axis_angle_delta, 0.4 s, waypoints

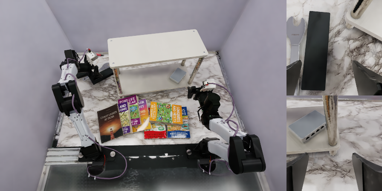R 345 -282 146, 99 7 -12, 7 -100 0, 78. L 510 328 112, 49 -70 -53, -80 -60 6, 86. Camera -146 52 945, 49 -2 -87, -3 -100 0

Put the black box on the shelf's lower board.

right position: 0.0 0.0 0.0; gripper: 7.7
left position: 2.9 0.3 -2.0; rotation: -0.35 -0.70 -0.63 5.1; gripper: 8.7
